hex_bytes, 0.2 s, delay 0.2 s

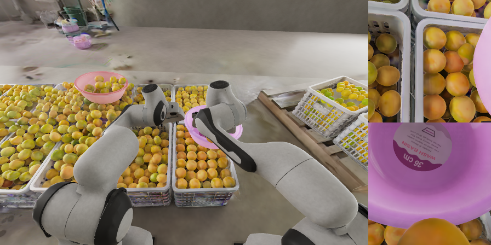R 149 584 494, 7 100 4, 97 -5 -25, 51. L -75 639 602, 23 96 17, 97 -23 1, 78. Camera 1083, 1 72 69, 100 -1 0

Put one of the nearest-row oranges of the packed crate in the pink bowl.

9257E581E8147FE77C6C282B7197DA8257CF98A01A
